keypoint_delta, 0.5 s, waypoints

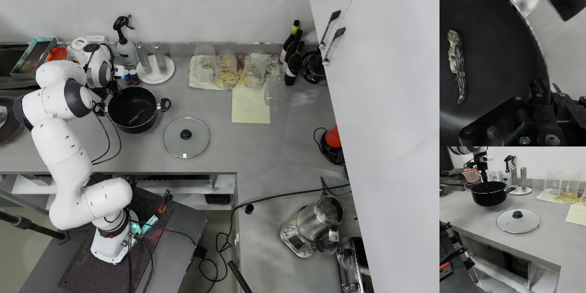R -524 1209 904, 0 100 0, -78 0 62, 6. Camera 1332, 0 89 45, 100 0 0

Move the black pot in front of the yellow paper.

R603449464494501503502501495
